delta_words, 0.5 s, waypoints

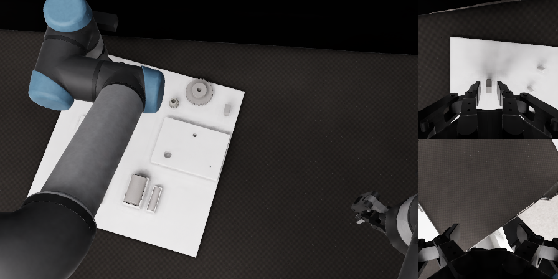R 270 801 80, 1 100 -1, 75 -1 -66, 85. L -242 1069 458, 0 100 0, 98 0 -19, 26. Camera 1111, 0 96 28, 100 0 0

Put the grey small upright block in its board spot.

R right 0 L down 2 near 1 tipaway 0 close 9
